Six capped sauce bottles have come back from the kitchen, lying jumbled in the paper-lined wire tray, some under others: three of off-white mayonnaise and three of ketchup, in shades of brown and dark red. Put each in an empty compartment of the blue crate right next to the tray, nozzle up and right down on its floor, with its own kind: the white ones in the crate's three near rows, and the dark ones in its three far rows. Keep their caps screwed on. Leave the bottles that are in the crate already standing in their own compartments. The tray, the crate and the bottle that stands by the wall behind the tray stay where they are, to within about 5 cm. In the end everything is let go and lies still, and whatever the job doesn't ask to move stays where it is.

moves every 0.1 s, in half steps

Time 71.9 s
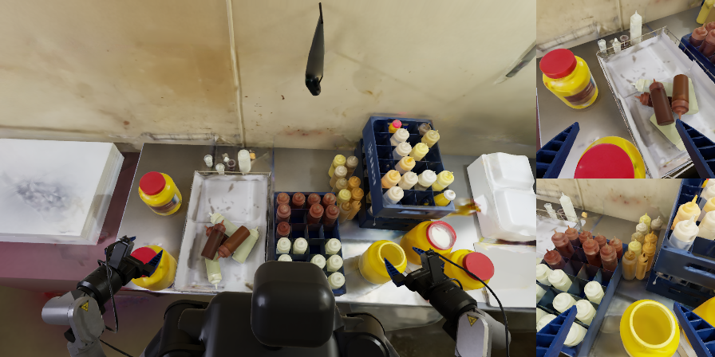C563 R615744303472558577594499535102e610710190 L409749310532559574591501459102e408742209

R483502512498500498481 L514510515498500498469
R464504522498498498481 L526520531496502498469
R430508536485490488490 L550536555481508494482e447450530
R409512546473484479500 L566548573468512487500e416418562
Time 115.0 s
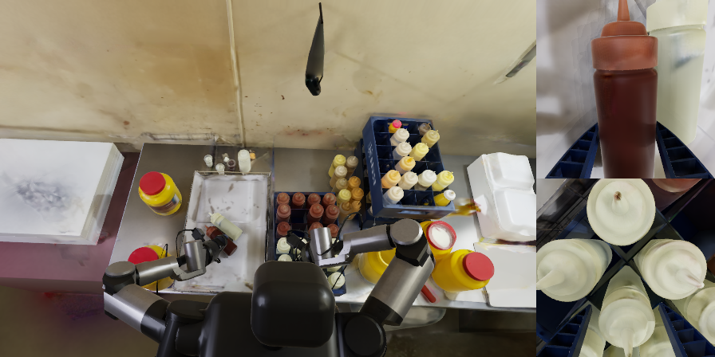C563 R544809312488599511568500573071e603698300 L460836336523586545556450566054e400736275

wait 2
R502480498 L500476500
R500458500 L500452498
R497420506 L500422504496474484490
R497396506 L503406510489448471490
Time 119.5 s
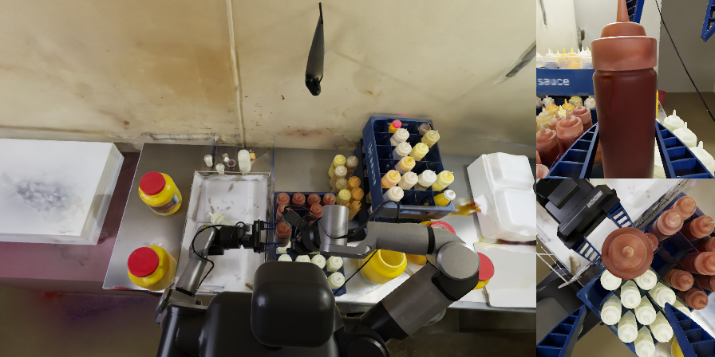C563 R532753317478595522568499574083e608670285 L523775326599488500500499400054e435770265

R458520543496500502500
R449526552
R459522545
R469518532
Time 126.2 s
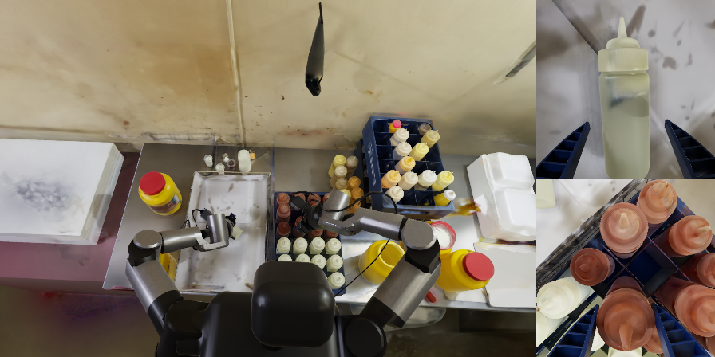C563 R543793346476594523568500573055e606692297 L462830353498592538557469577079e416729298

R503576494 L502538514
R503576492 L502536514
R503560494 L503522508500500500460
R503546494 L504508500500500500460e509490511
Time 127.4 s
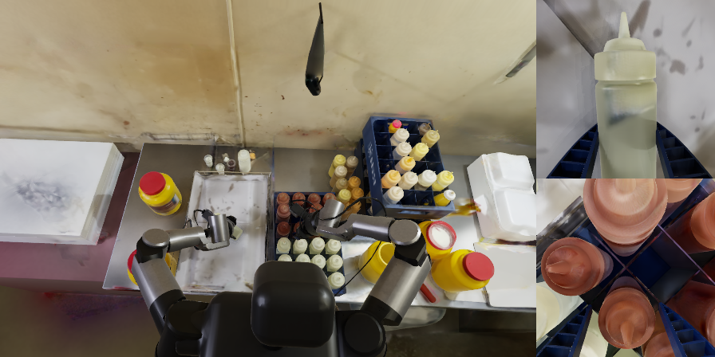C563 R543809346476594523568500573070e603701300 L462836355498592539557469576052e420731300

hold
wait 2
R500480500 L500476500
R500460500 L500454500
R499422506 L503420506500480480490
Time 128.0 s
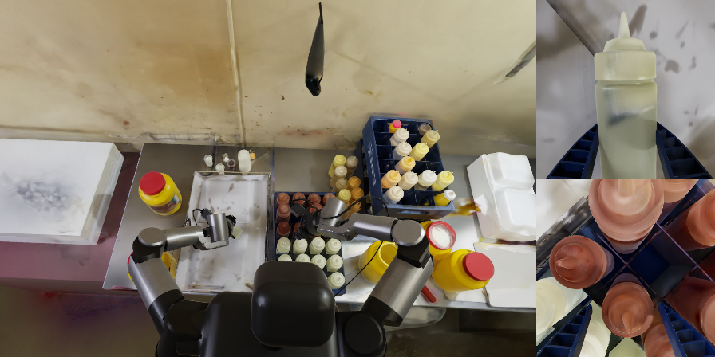C563 R544806345476595522569500573070e604699299 L462832355498592538557469577052e418729300

R497396506 L505398508502460460490
R494380505502496500500 L501404510500446444490
R494376501502494500500 L504424502492438432490
R488380479502490500513 L504436496484434431490
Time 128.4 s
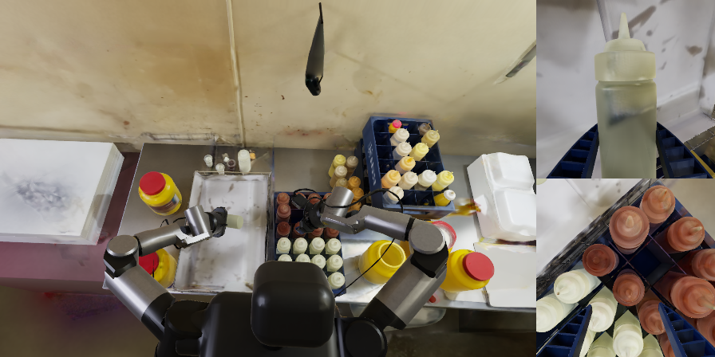C563 R543782343476595520566501575073e608687294 L464812355524589539500460592052e404719290

R483386456502488500513 L510436497480436432490
R477400434502486500507 L518438496474440432490
R473410422502486500500 L521440492468442433490
R475424418502486498500 L527442491462442434490e478504462
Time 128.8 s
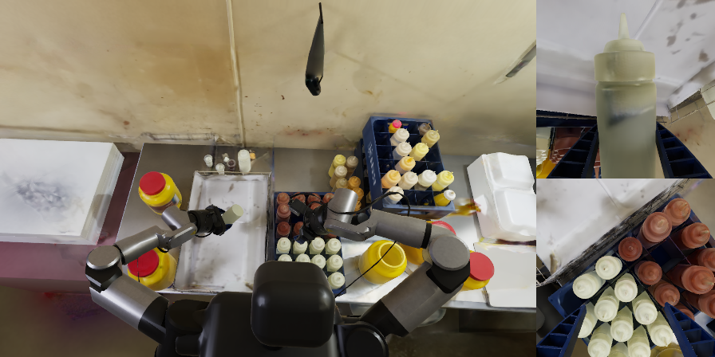C563 R539763328475595517560501580083e611677287 L469800353550579537446495584052e397715282

R475430424502486500500 L529446491458446434490e482518462
R482448444502490500500 L537452486453450435490
R488464463 L538456484447452436490
R494480481 L546462481441458436490
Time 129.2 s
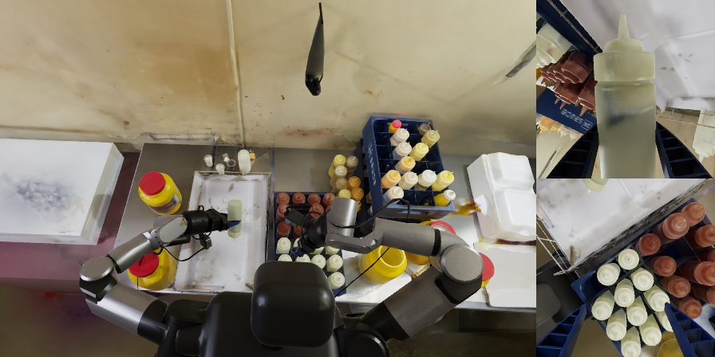C563 R536754317474595517556501583083e612673283 L477789349572562532432553550052e394720276

R498492496 L550468478439462436490
L552470478435466439490
L554474476431472439490
L556476476427478442490e521566492
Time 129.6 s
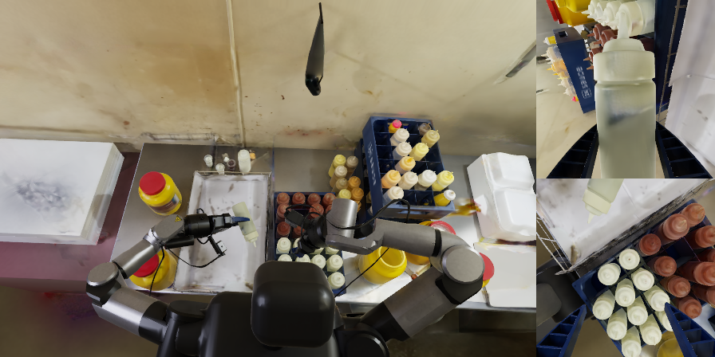C563 R536753317474595517555500583083e612672282 L488784344588540525459591498052e396729274

L556480476423482444490e525568493
L558478475424488446490
L558480475422492446490
L559480473418500449490
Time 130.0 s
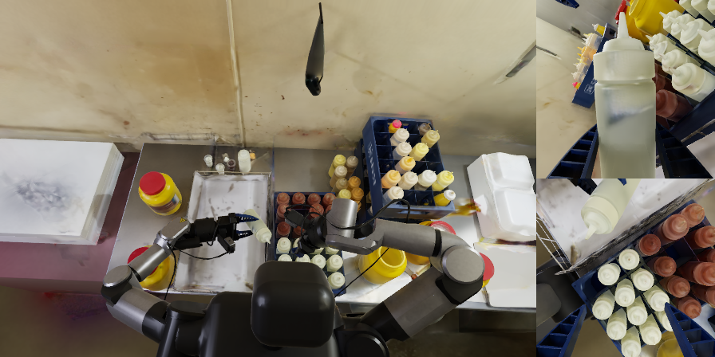C563 R536753317474595517555500583083e612672282 L500780338598515516497581441053e403741274

L559480471416506451490
L559478473417512455490
L559480471417516457490e558552518
L567476470423520462490e562550515
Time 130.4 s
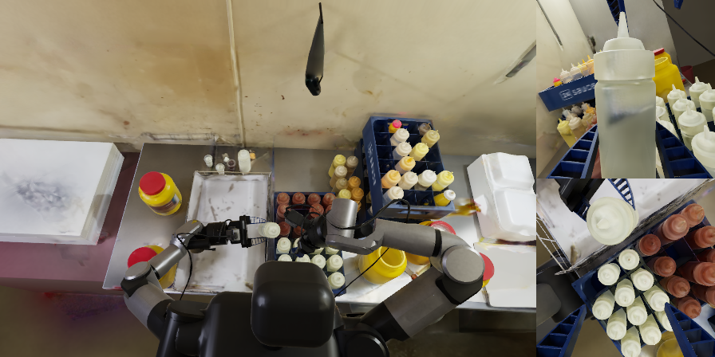C563 R536753317474595517555500583083e612672282 L512776332599490506508528404053e413750279

L573472466430524464490
L563474471455516477490
L552482476481508490490
L525486487493504495490
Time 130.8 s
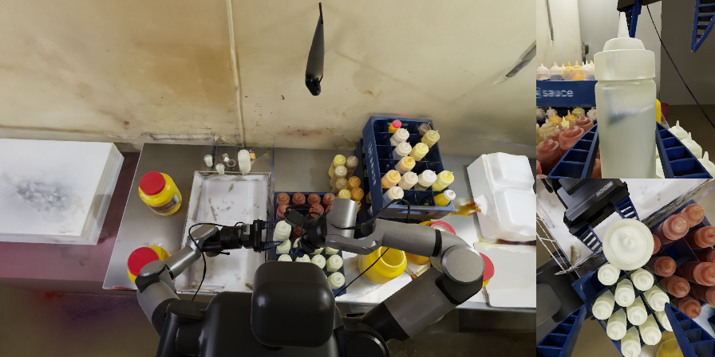C563 R536753317474595517555500583083e612672282 L523773327598478501501500400053e420755281

L509490493
L502494500
L502494500
L502494500
L502494498
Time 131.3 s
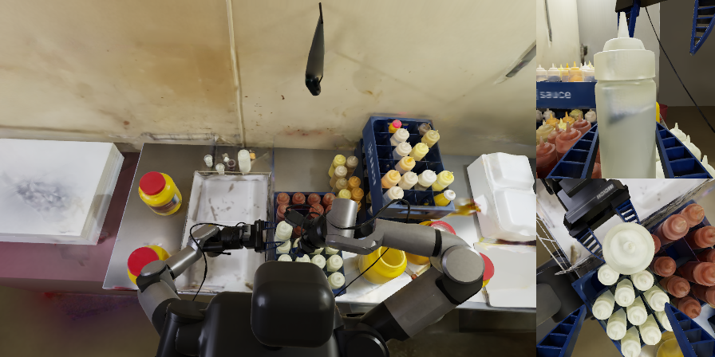C563 R536753317474595517555500583083e612672283 L524772327597478500500499400053e421756281

L502496498
L500496500
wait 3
R485504512
R472510523
R454518535498500502500
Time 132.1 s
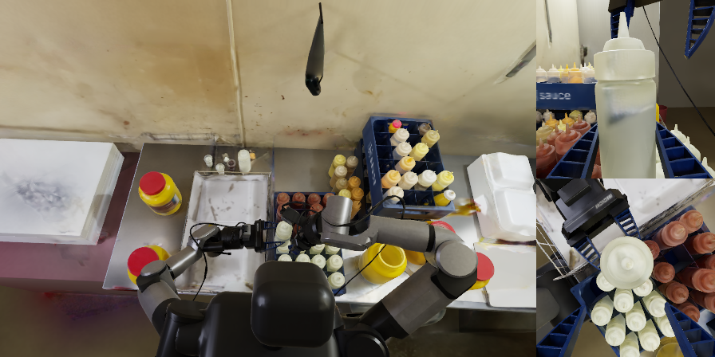C563 R532754321474595517555500583083e608672286 L524772327597477500500499400053e421756281

R440526543
R449522534
R462518522
R481510514498502500460
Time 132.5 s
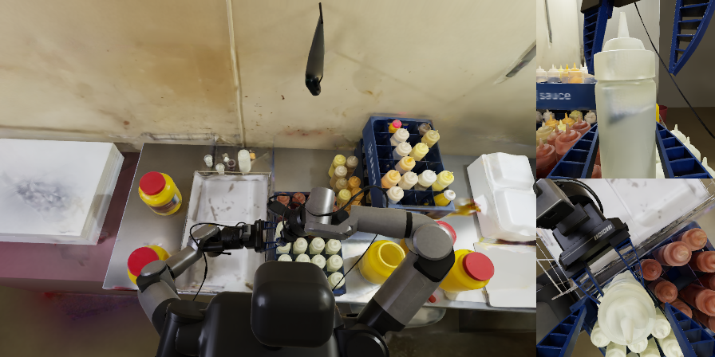C563 R522757327474595517555501583076e600674294 L524772327597477500500499400053e421756281

R494506503498502500460
R502504500498500500460
R502504498498500500460
R502504498498500500460
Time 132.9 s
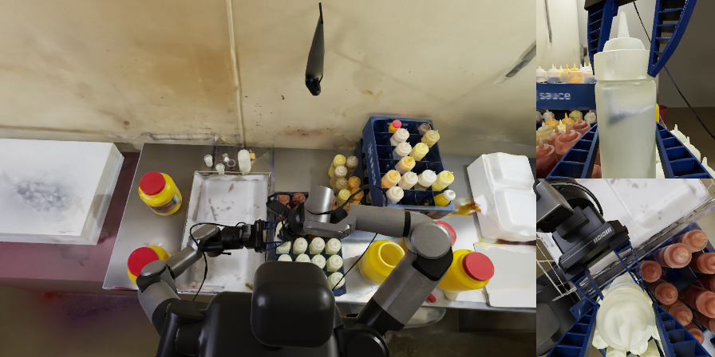C563 R522757328473595517555501583056e599674295 L524772327597477500500499400053e421756281

R500504498498500500460
R500504498
R502504498
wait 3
L500498500500500500534
L500500500500500500534
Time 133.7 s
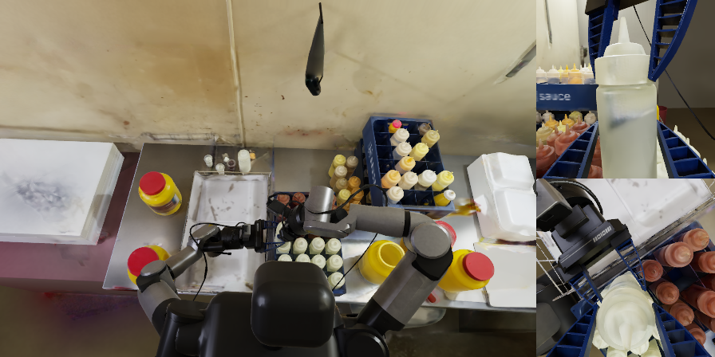C563 R522758327474595515556502583056e600674295 L524771327597476500500499400068e420755281

L482502500500500500528
R496494502 L462508498500500502509
R500494480502490500490 L432498502
R503492457502480498490 L412488502
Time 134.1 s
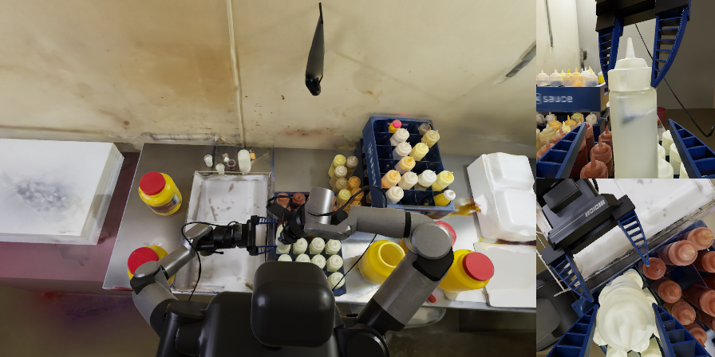C563 R523758324474595514551502586056e600674294 L514768326597475499499500400086e416753279

R509492433501448494490 L420462501
R511490418501418490490 L436440499
R512494410497410494490 L458446499e459472476
R510494410498406498490 L474468501e475484479
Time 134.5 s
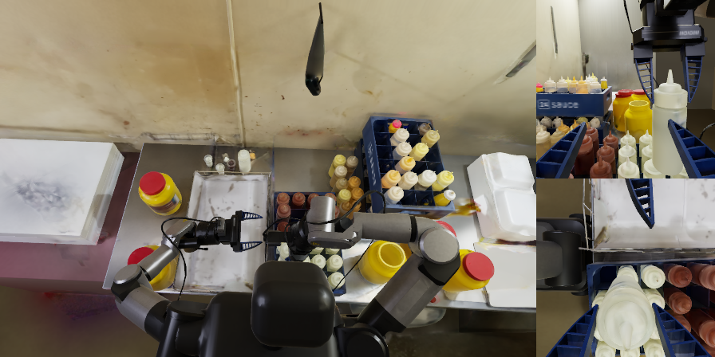C563 R525757309475597500501500600056e603675293 L503758327597476499499500400086e406746276

R511516416496406502490 L488488499
R509536420497406506490 L494502501
R508570447495426507490e496536521 L498508500
R503594475495442507490e487548530 L498508500
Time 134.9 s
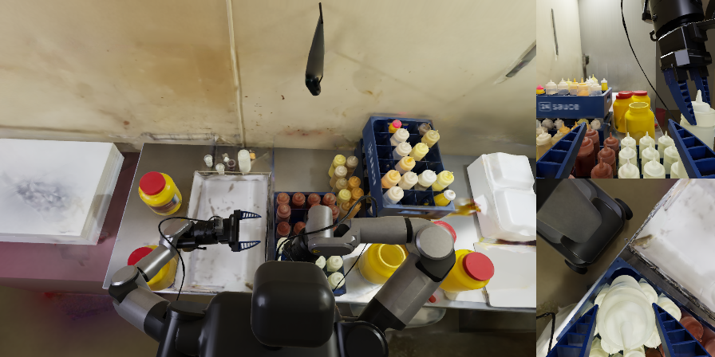C563 R526767294477596481434499575056e604681295 L502755326597476499499500400086e405745275

R505584491494472503490 L498508500
R501562494496496500490 L498508500
R500532498 L500506500
R500510496 L500506500
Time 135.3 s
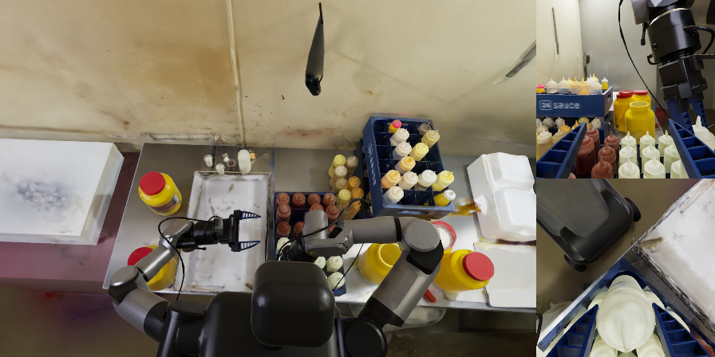C563 R527777293478595478429500570056e602687298 L501756327597476500500500400086e405745275

L500504500
hold
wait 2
R502516500
R502532500
